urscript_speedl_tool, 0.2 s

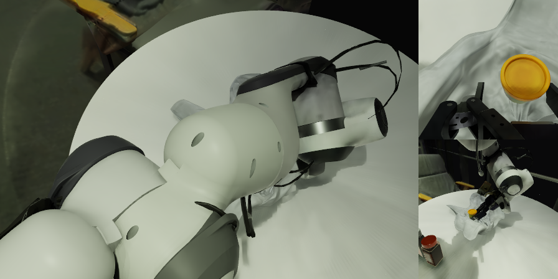R 65 837 483, -68 70 22, 34 4 94, 69. Camera 873, 0 85 52, 100 0 0

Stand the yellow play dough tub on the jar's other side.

speedl(in_tool([-0.001, 0.000, -0.002, 0.01, 0.00, 0.02]), a=5)
rq_move(48)
